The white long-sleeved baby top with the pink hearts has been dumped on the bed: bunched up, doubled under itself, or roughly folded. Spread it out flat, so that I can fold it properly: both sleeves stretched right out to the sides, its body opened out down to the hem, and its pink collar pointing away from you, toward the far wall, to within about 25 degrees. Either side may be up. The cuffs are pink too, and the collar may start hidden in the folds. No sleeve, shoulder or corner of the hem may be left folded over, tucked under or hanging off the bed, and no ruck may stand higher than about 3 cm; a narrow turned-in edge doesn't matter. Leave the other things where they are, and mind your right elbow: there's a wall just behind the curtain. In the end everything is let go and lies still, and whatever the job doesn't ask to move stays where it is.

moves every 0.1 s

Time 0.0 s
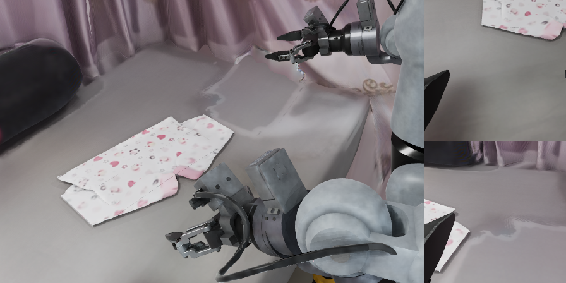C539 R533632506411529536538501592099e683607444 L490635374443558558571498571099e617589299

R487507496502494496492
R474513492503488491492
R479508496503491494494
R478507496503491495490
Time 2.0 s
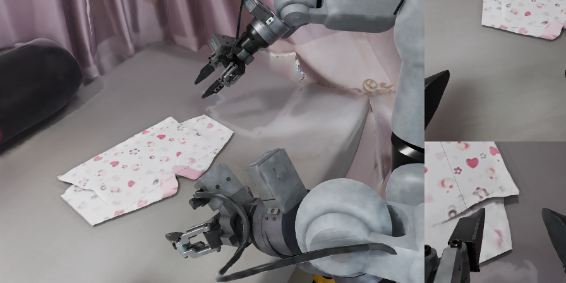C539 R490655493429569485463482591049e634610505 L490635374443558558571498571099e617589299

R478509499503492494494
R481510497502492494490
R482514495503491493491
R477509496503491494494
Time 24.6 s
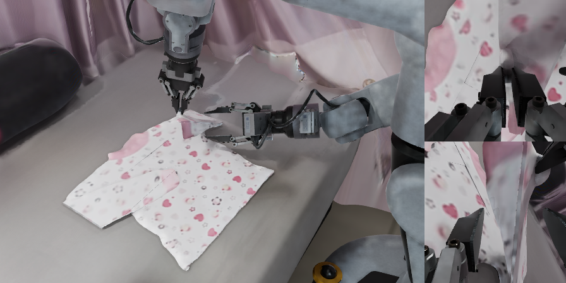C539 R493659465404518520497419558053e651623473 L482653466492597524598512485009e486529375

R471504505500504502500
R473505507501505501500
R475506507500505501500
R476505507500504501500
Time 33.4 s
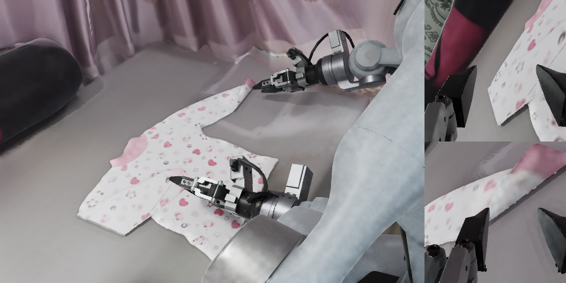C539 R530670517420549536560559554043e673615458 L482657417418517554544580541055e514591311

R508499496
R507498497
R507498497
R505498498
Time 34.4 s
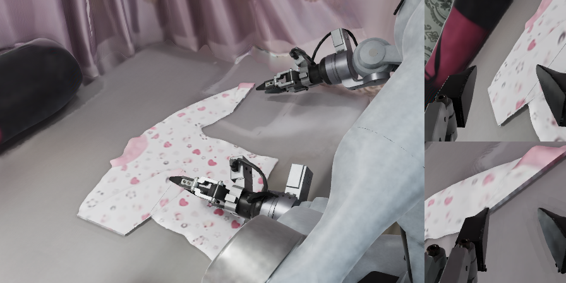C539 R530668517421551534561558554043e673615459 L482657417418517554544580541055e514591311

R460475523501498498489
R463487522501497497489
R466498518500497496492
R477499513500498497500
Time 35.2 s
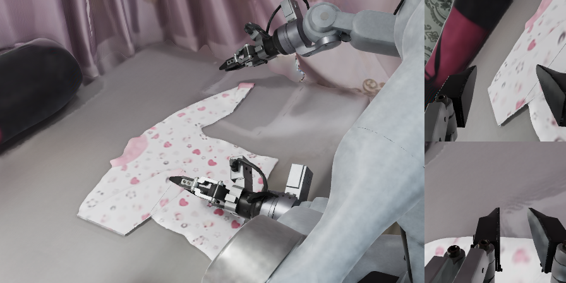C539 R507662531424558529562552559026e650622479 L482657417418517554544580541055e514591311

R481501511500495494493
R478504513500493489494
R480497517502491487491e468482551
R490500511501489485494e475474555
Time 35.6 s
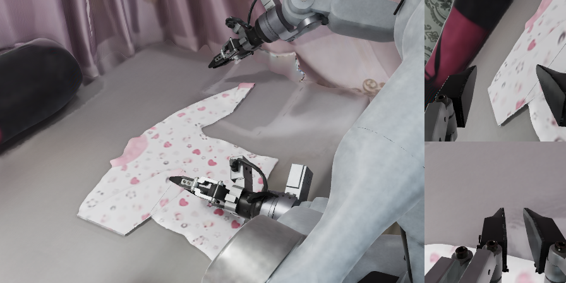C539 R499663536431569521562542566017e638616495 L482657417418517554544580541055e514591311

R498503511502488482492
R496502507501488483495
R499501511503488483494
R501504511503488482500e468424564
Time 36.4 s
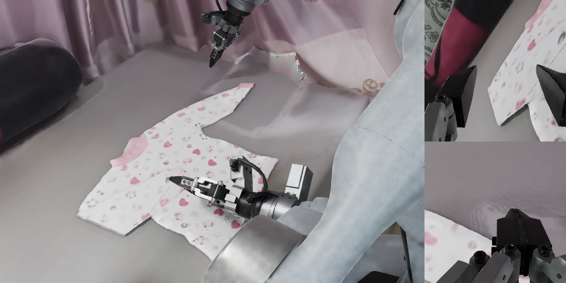C539 R499665537464593503550517585001e613566534 L482657417418517554544580541055e514591311

R527508507504488481500e448414506
R530506508504489483500e451424497
R529505511504492486500e459439491
R523503512504494489500
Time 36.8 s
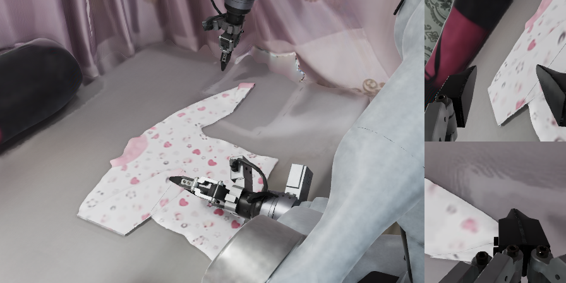C539 R508667537482598501540506591000e596541534 L482657417418517554544580541055e514591311

R517504506503495492500
R512502502502496494500
R509502500501497495500e482482490
R508501500501497496500
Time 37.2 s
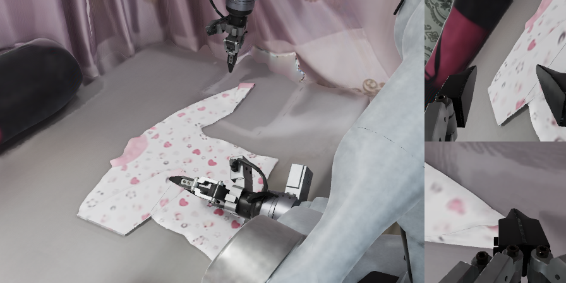C539 R513668537490599501536503593000e589534531 L482657417418517554544580541055e514591311

R508501502501497496500
R509501501500498496500e483486489
R506500501501498497500
R503499504
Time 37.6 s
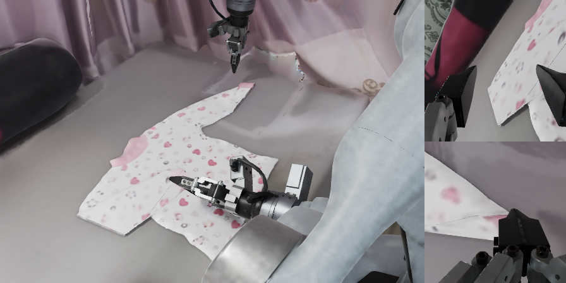C539 R515669537494600502533500594000e584530528 L482657417418517554544580541055e514591311

R501500502e495496497
Re495497497
hold
hold
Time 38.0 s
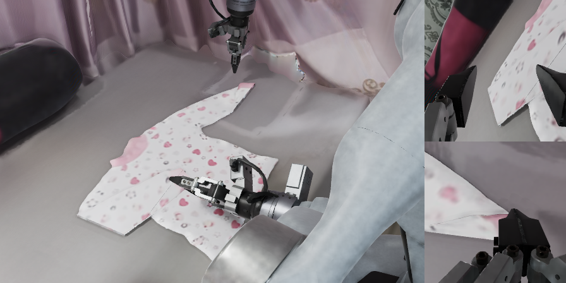C539 R516669537495600502533500594000e583530527 L482657417418517554544580541055e514591311

hold
R503514502
R506528503
R508527501
R506517499e485502491
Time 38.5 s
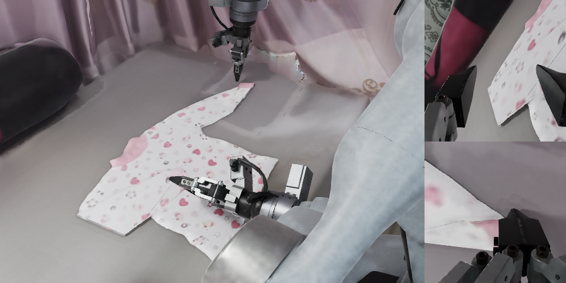C539 R518676538495600502533500594000e582534527 L482657417418517554544580541055e514591311

R504506497e485491490
R509501498
R509498498
R506497497
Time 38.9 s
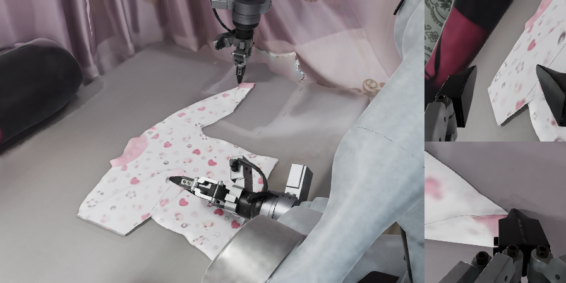C539 R519677536495600502533500595000e579531525 L482657417418517554544580541055e514591311

R504494498e492486493
R504492498e490483490
R507489498
R510488496
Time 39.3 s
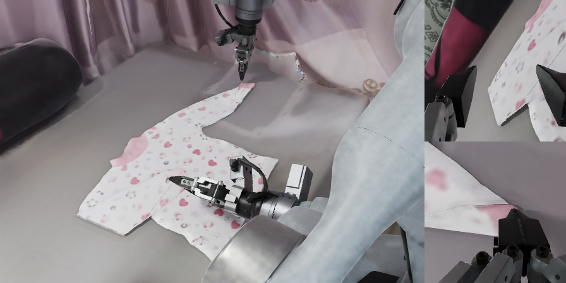C539 R521674536494600502533500595000e577525523 L482657417418517554544580541055e514591311

R513489494
R514491493e501482495
R518495491e499483494
R519498491
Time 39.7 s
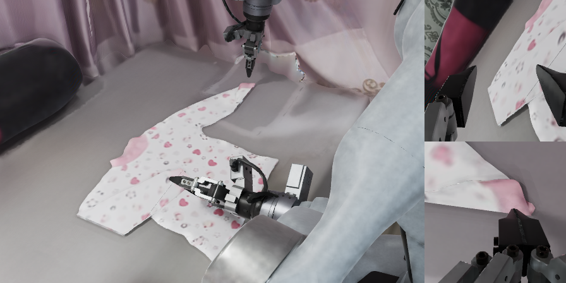C539 R526670533494600502533500595000e579519522 L482657417418517554544580541055e514591311

R515500493
R511501495
R509502496
R510503495e496496496
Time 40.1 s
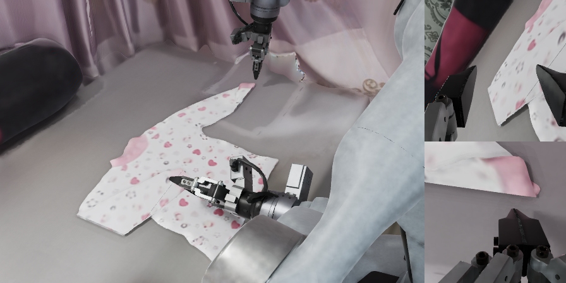C539 R530670531494600502533500595000e580517522 L482657417418517554544580541055e514591311

R509502496e495495495
R508502496
R508502496
R508502496
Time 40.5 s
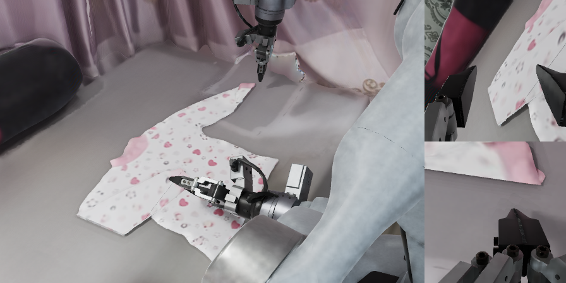C539 R533671529494600502532500595000e579516521 L482657417418517554544580541055e514591311

R506501498
R503501500
hold
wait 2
R487501508
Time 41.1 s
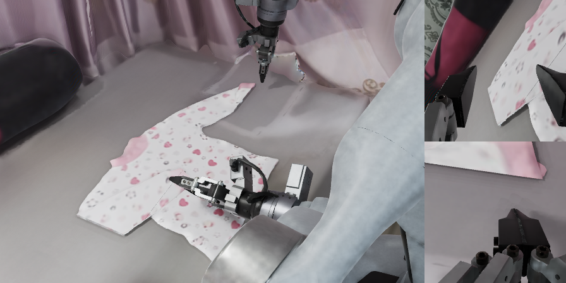C539 R534672529495600502533500594000e579516521 L482657417418517554544580541055e514591311

R474502514
R464502517
R474502511
R476506511
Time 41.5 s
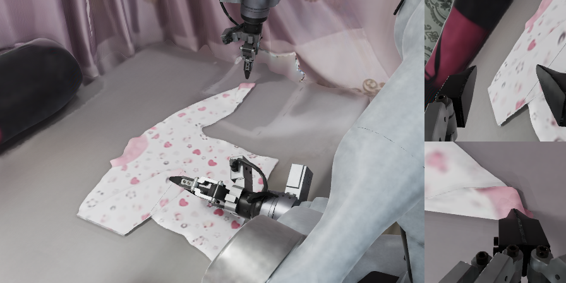C539 R524673535495600502533500594000e575521520 L482657417418517554544580541055e514591311

R474511512
R480514509
R491514504
R502510498e493505496
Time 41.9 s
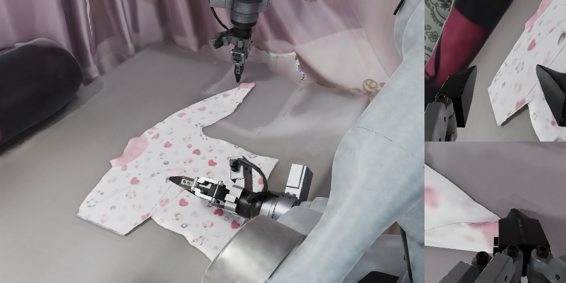C539 R518677538495600502533500594000e571527518 L482657417418517554544580541055e514591311

R504504495e495499495
R505500496
R505499496
R505498497
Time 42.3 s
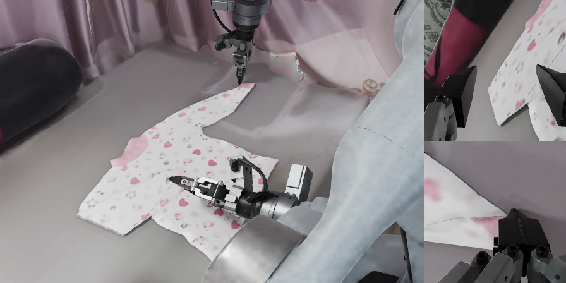C539 R520678536494600502532500595000e570526517 L482657417418517554544580541055e514591311

R505497497
R505495498
R505493497
R506492497
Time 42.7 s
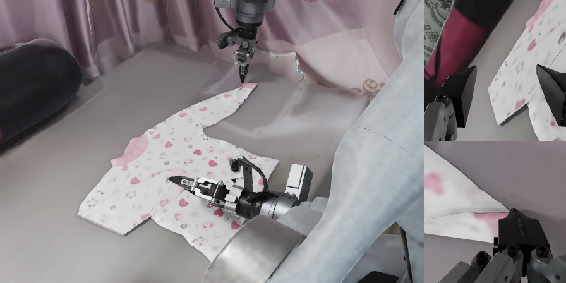C539 R522676535494600502532500595000e572524518 L482657417418517554544580541055e514591311

R507493496
R508493496
R509492495
R511492494
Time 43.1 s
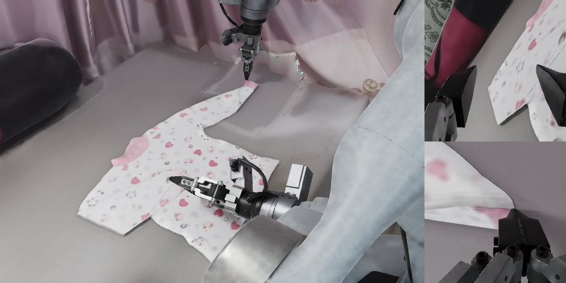C539 R524673534494600502533500595000e573520518 L482657417418517554544580541055e514591311

R512493493
R514496492e503490498
R514498492e502491498
R513499493
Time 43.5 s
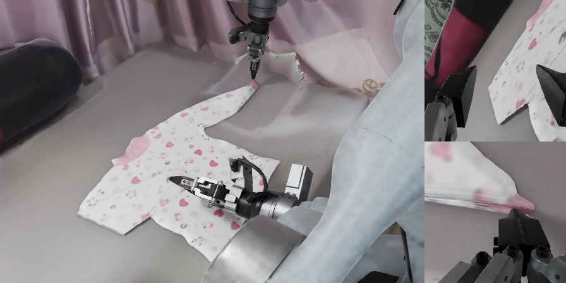C539 R528671532494600502533500594000e575516518 L482657417418517554544580541055e514591311

R511499494
R510500494
R509501495
R508500495
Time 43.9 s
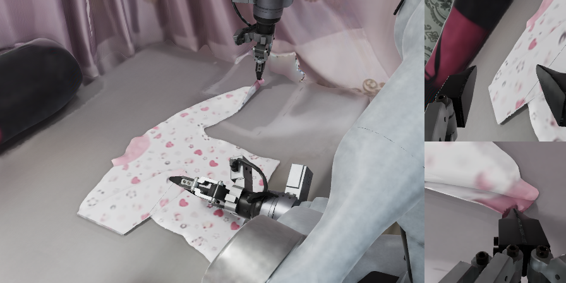C539 R532671530494600502533500594000e576515518 L482657417418517554544580541055e514591311

R508500496
R505500497
R503500499
hold
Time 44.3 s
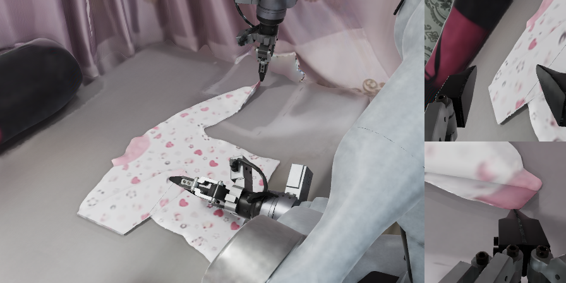C539 R534671529495600502533500595000e577514519 L482657417418517554544580541055e514591311

hold
hold
hold
hold
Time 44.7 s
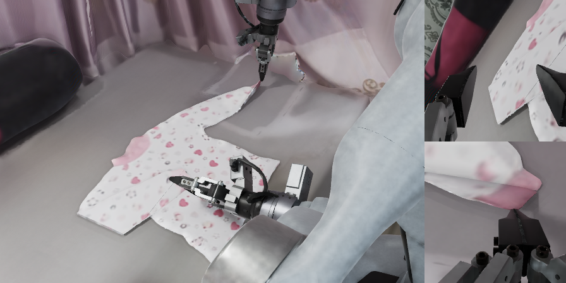C539 R534671529495600502533500594000e577514519 L482657417418517554544580541055e514591311

hold
hold
hold
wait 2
R500486487499498502500
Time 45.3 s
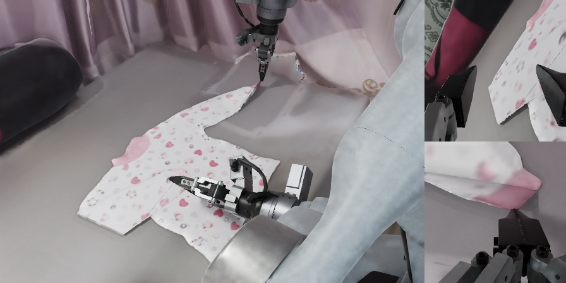C539 R534670528494600502532500595000e578513519 L482657417418517554544580541055e514591311

R500472475499495504500
R490476468499493506500
R482488468498492507500
R478493467498491507500e504499502
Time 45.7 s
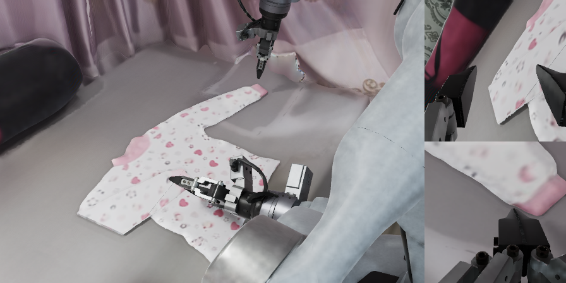C539 R529662518485599500523503597000e580506517 L482657417418517554544580541055e514591311

R484494477499494505500e504501503
R483494477498494505500
R479494475498492506500
R475492469498491508500
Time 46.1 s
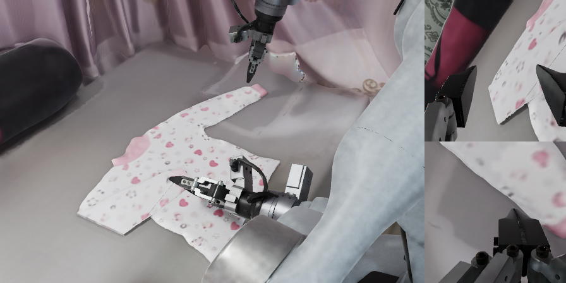C539 R523660510479598497514506599000e581506518 L482657417418517554544580541055e514591311

R484494477499494505500e501502502
R485496477498494505500e502504503
R480496474498492507500
R477496467498490508500
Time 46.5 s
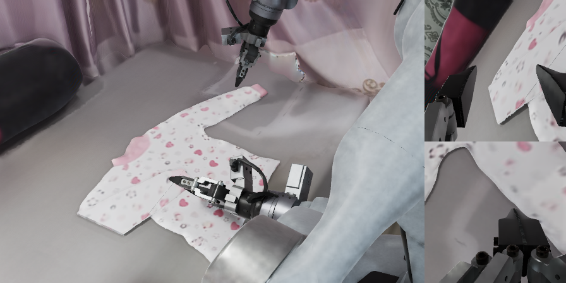C539 R513657500468595492501508600000e581508518 L482657417418517554544580541055e514591311

R486497477498494504500
R487499478498494504514e498507503
R482499474499492507505e498511504
R477498469498491508500
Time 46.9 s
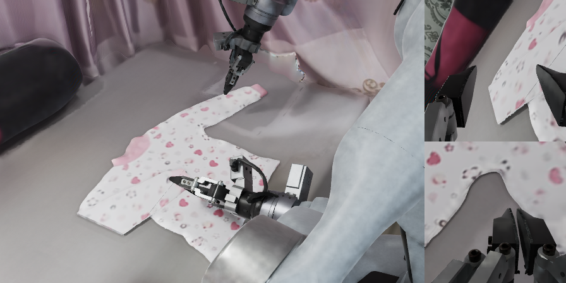C539 R507656492462592488492509599007e579510518 L482657417418517554544580541055e514591311

R479500467497490508500
R478501468498490509506
R480502471498491508507
R480503470498491507510e492518501
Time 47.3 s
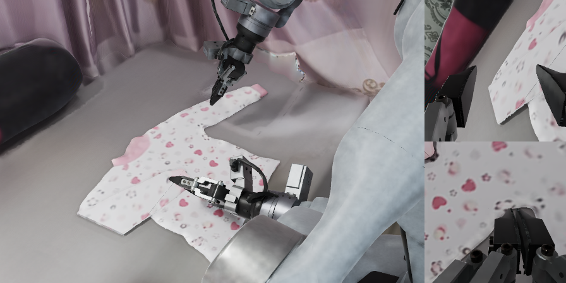C539 R498656479453586479475510596006e575515517 L482657417418517554544580541055e514591311

R479505469498490508508e492522502
R480504471498491508505
R481506472498491508508
R479506469498490509507
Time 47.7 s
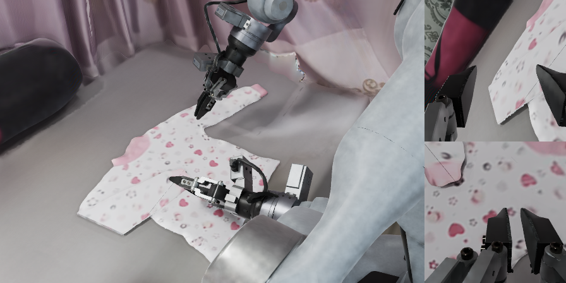C539 R490657469447580472463508593014e572521517 L482657417418517554544580541055e514591311

R483507472498491507505
R482506473498491507508e494526501
R480506473499491508507e496529502
R482506475498492508505
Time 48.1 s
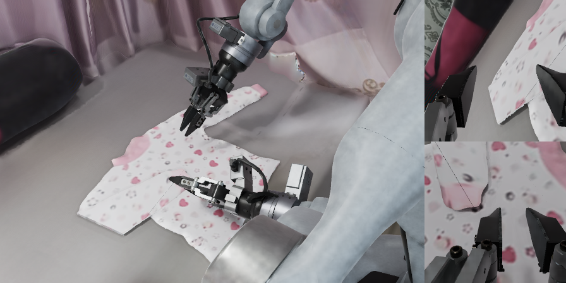C539 R482660457442572462448504586024e568531516 L482657417418517554544580541055e514591311

R488503484498495505500
R491503487499496503506
R490503486499496504506
R491503484499496504500e500518501
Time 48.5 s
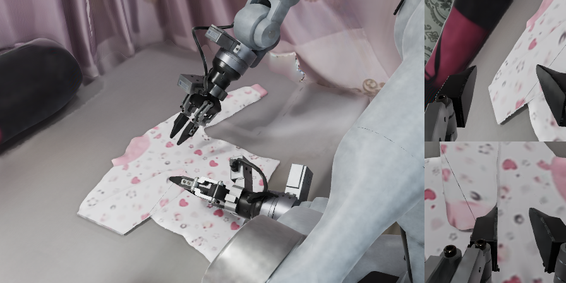C539 R478661451441568457443502582029e565536515 L482657417418517554544580541055e514591311

R494504489499497502500e503517504
R493502492499498502500
R494501493500498502500
R495501492499497502500
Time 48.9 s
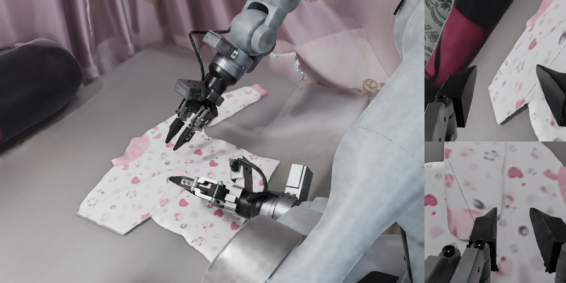C539 R476662448440566454440501580030e566540515 L482657417418517554544580541055e514591311

R495502491499497502500e502512502
R495503493e503513503
R497501494499499501500
R498500497
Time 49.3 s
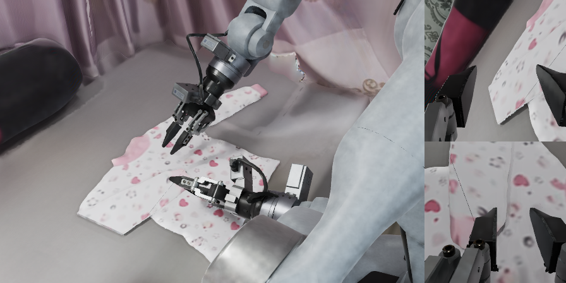C539 R475662446440564452438500578030e566543516 L482657417418517554544580541055e514591311

hold
hold
hold
R494511493
R489519488
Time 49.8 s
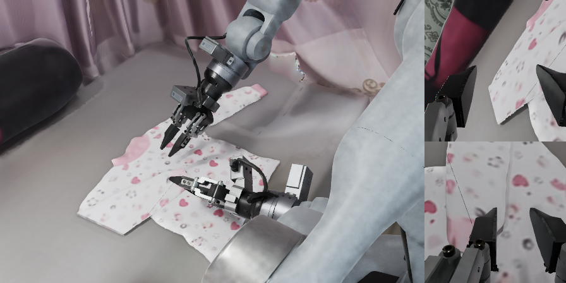C539 R473665445440564452438500578030e565546515 L482657417418517554544580541055e514591311

R491518487
R491514490e499522496
R491512493e502523499
R493511493
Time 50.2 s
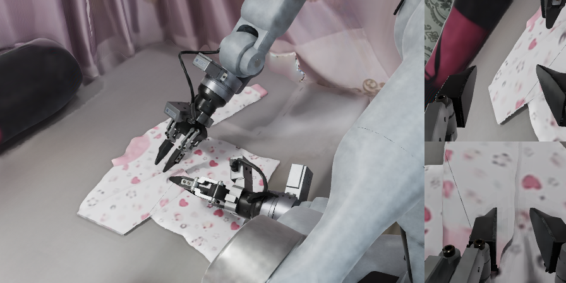C539 R470671441440564452437500578030e563554512 L482657417418517554544580541055e514591311

R494509495
R495507494
R496506494e502513499
R497504496e505513502
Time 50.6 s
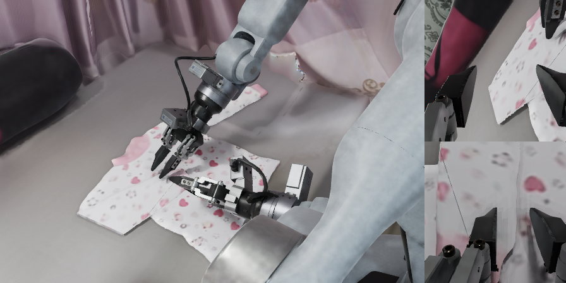C539 R468673439440564452437500578030e563558511 L482657417418517554544580541055e514591311

R499505499
R499506500
R500508500
R500505499500500500470e504509501
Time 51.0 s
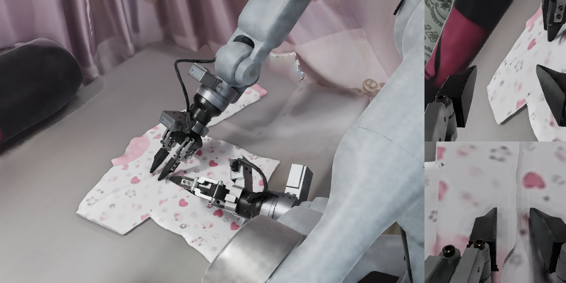C539 R468675439440564452437500578025e564561511 L482657417418517554544580541055e514591311

R501504499500500500470e504507502
R502503501500501499481
R503504501501500499491
R503503501501500499492
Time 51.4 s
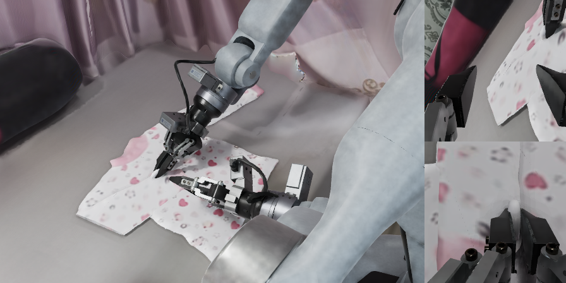C539 R467675438440563452438500578010e565562511 L482657417418517554544580541055e514591311

R502503501501500499492
R502503501
R502502501
R501502501
